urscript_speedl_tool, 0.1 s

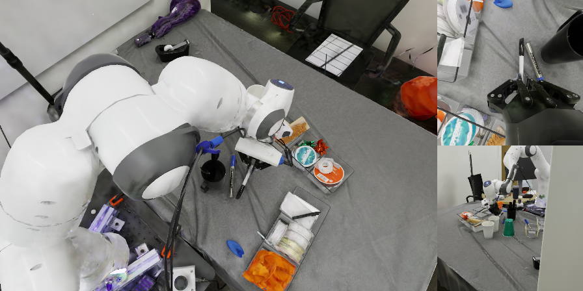R 113 845 333, -16 92 -36, -90 2 44, 10. Camera 894, 0 89 45, 100 0 0

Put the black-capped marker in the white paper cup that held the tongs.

speedl(in_tool([-0.068, 0.035, -0.173, 0.05, -0.25, 0.30]), a=5)
rq_move(255)
